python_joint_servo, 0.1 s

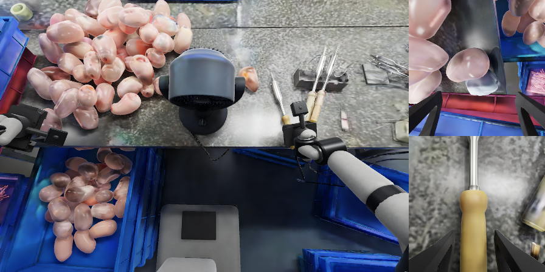R joints -79 61 -100 -84 93 15 6, 469 -355 23, 58 1 -82, 17 -98 10, 41. L joints -70 93 -66 -109 -21 1 -64, 403 460 162, 26 32 -91, -95 26 -17, 75. Camera 201 -62 705, 33 3 -94, 2 -100 -2
right.servo_j([-1.380, 1.072, -1.748, -1.474, 1.622, 0.261, 0.097])
right.gripper.move(0.041)
left.servo_j([-1.228, 1.617, -1.155, -1.905, -0.362, 0.011, -1.113])
left.gripper.move(0.075)

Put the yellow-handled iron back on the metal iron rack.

right.servo_j([-1.372, 1.060, -1.743, -1.464, 1.616, 0.244, 0.106])
right.gripper.move(0.010)
left.gripper.move(0.076)
